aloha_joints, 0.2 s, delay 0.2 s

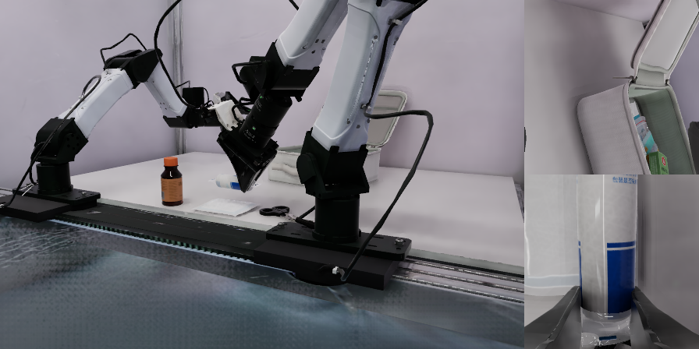R joints 56 67 27 -10 -9 -34, 153 -70 65, 23 63 -75, 96 -3 27, 21. L joints 3 145 99 44 48 -58, 622 192 134, 71 -71 -1, -35 -37 86, 85. Camera -570 -490 237, 87 46 -19, 47 -88 0
[0.049, 2.525, 1.731, 0.761, 0.830, -1.019, 0.99, 0.977, 1.166, 0.476, -0.172, -0.161, -0.593, 0.24]

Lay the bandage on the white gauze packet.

[0.049, 2.525, 1.731, 0.761, 0.830, -1.019, 1.00, 1.073, 1.194, 0.392, -0.046, -0.106, -0.525, 0.00]
